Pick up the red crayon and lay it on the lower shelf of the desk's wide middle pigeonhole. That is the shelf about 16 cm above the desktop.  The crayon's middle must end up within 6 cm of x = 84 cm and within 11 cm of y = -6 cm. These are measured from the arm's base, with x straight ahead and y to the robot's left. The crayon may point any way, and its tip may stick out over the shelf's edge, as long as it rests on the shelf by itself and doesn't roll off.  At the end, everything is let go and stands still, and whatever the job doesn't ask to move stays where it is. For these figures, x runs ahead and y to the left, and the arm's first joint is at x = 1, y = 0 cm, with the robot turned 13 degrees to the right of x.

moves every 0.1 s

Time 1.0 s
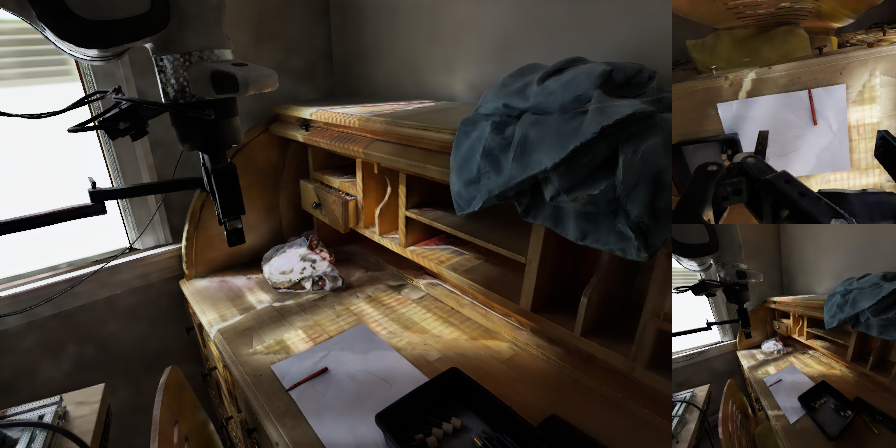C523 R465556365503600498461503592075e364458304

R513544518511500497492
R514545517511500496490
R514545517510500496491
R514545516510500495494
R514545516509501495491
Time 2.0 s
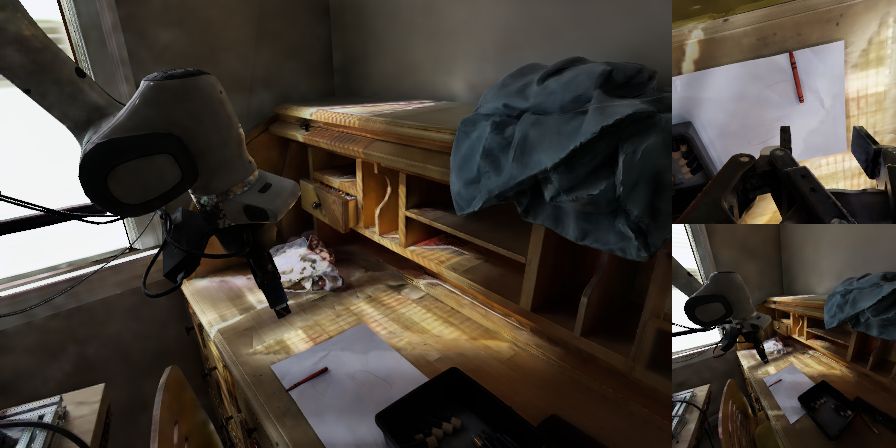C523 R476591376520596518464490593045e389457315

R513549514504503491500
R512549514502504490500
R510546513501504490500
R509536509501503492500e530518544
R509533509500503491500e516520556
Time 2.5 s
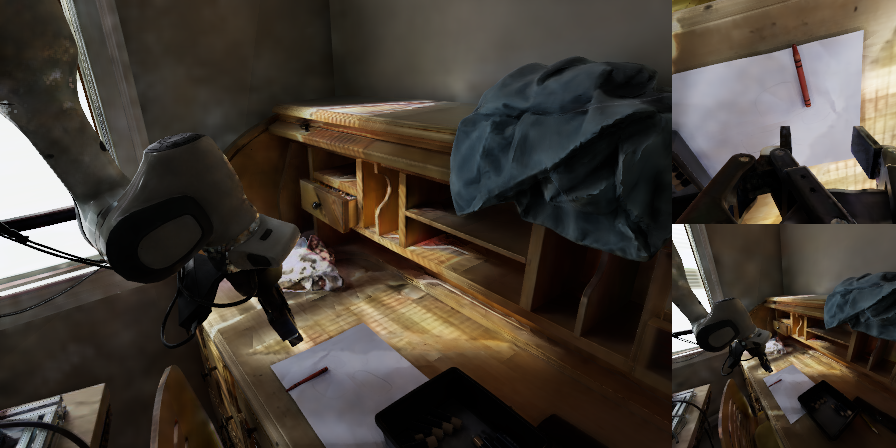C523 R479606379529594519466491593045e404462324

R510530509499503489500e507522562
R510527507498503490500
R510522504497502491500
R511517502498502492500e497519543
R512512502498502493500
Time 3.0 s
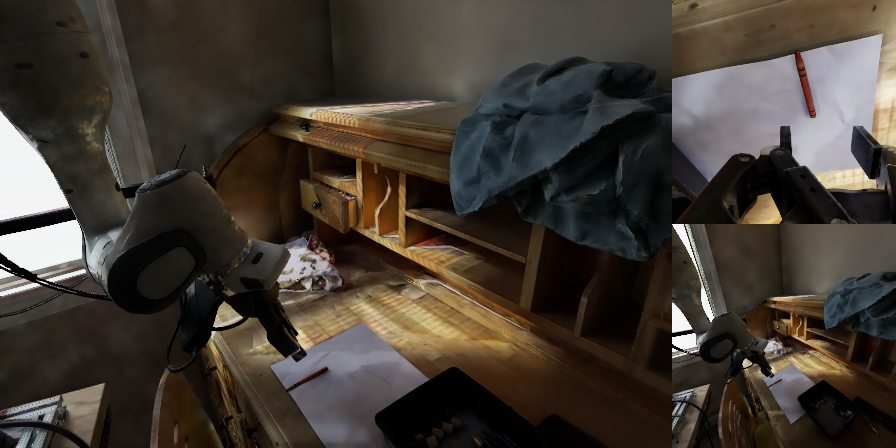C523 R479614381537591517466496594045e406468340

R511510503499502494500
R509509504499502495500
R509509505499501495500
R508507504499501496500
R508505503500501497500
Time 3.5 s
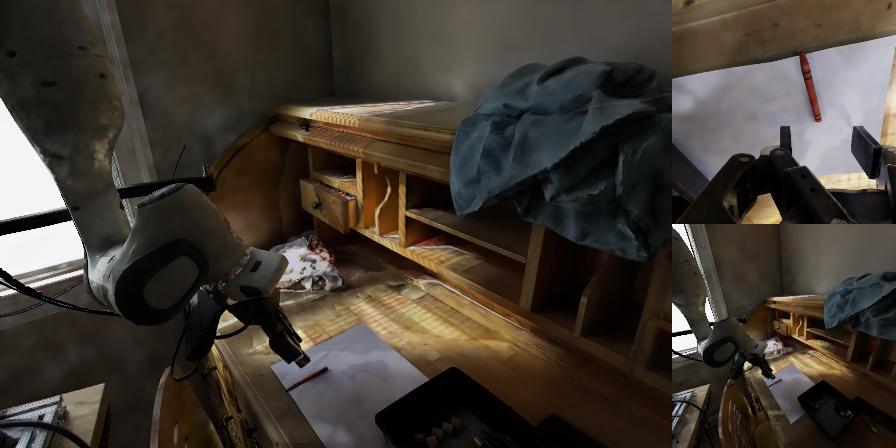C523 R481618381542590515467500594045e405472349

R507502502500502497500
R506499502
R505498502
R505498502
R505498502
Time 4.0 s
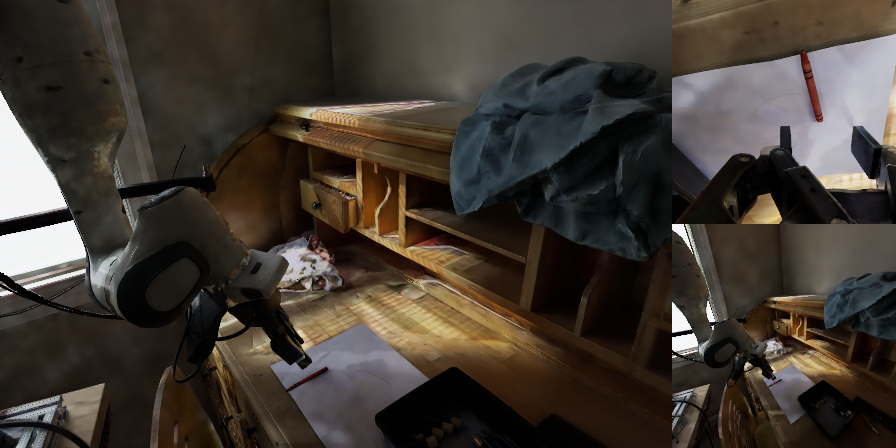C523 R481619381543589514468500595045e405473351

R504498501
R503499501
hold
hold
hold
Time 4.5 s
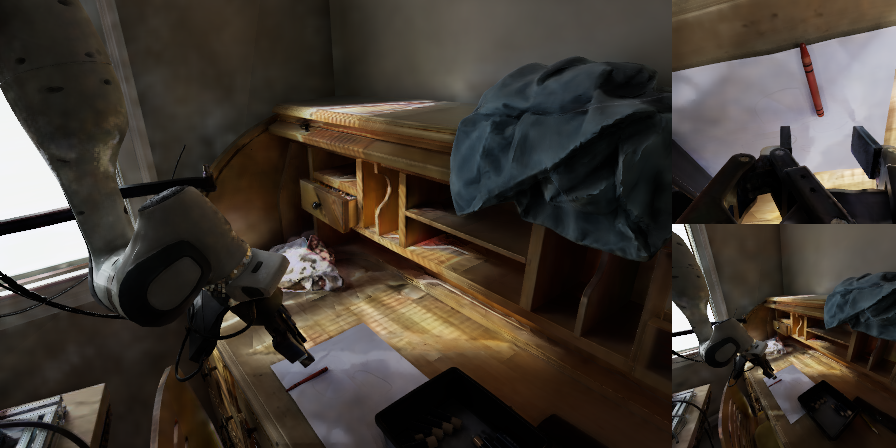C523 R483619382544588514469500595045e405474352

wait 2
R495508497500499501494
R490516494500499501494
R488523492500499501486
R487527492501499501491
R489526492501498501493
